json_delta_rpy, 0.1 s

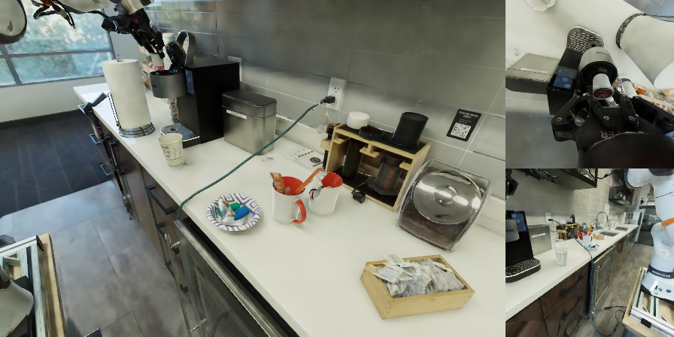R 629 493 367, 43 19 -88, -35 94 3, 49. Camera 256 -573 510, 54 66 -53, 78 -62 2

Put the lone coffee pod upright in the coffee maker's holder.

{"arm": {"position": {"x": 1.9, "y": 2.3, "z": -0.4}, "rotation": {"roll": 0.2, "pitch": -0.1, "yaw": 0.0}, "grip": 0.34}}
